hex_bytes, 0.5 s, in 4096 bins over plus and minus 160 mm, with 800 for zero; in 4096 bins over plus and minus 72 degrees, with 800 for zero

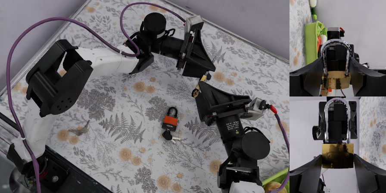R 151 568 227, -22 2 97, 0 100 -2, 57. L 174 569 285, 94 0 -33, 0 -100 2, 46. Camera 762, 0 94 34, 100 0 0

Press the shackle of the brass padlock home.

7FA8058068057F17FDD388107F97FC818809801FDB
